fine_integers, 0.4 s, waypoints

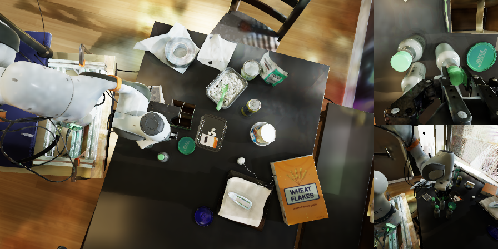R 402 -82 158, 0 1 -100, 99 -15 0, 25. Camera 511 -173 1207, -1 13 -99, 100 8 0
40154,-8187,15769,-23743,-20457,-95,2545

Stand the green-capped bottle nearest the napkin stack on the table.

40422,-8569,15719,-23879,-20546,-107,43
